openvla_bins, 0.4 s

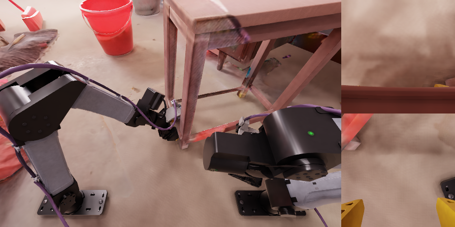R 154 137 417, -3 33 94, 92 39 -10, 69. L 27 58 649, 71 30 63, 27 72 -64, 69. Camera 563, 0 -63 -77

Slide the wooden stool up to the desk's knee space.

128 128 128 128 128 128 192 124 129 129 129 128 129 192
